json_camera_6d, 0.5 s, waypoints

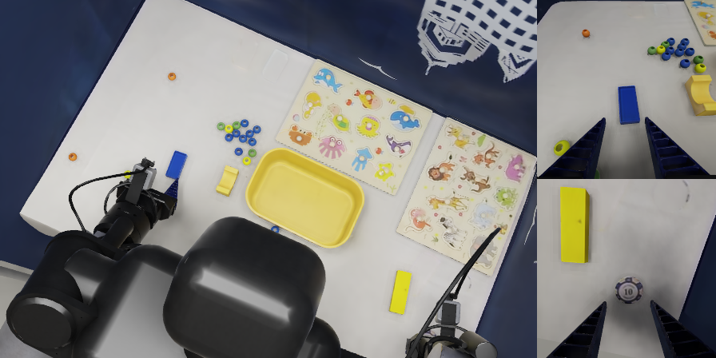R 332 338 1319, 4 -1 100, 99 15 -4, 57. L -226 -5 1401, 32 -59 74, 92 38 -10, 52. Camera 1397, 0 -25 -97
{"right": {"position": [0.332, 0.338, 1.319], "rotation": [0.149, -0.989, -0.018, 0.988, 0.149, -0.035], "gripper": 0.057}, "left": {"position": [-0.226, -0.005, 1.401], "rotation": [0.227, -0.716, -0.660, 0.919, 0.381, -0.097], "gripper": 0.052}}

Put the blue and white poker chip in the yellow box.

{"right": {"position": [0.335, 0.337, 1.346], "rotation": [0.141, -0.990, -0.008, 0.989, 0.142, -0.030], "gripper": 0.056}, "left": {"position": [-0.225, -0.005, 1.401], "rotation": [0.227, -0.716, -0.660, 0.919, 0.382, -0.097], "gripper": 0.051}}
